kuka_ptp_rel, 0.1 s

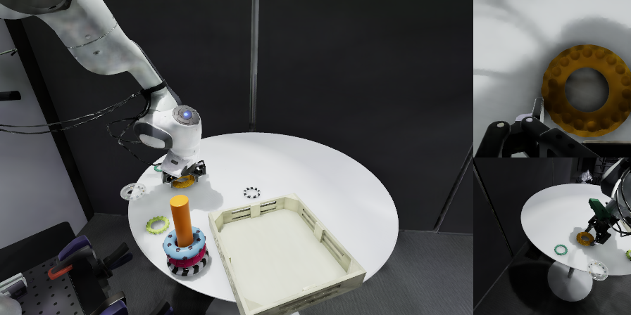R joints 21 36 -5 -120 73 154 62, 555 187 9, 14 41 -90, 94 -35 -2, 88. Camera 185 -484 536, 60 63 -49, 72 -69 0

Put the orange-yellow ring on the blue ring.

PTP_REL {A1 -0.01, A2 0.06, A3 0.00, A4 0.05, A5 0.06, A6 0.00, A7 -0.04}
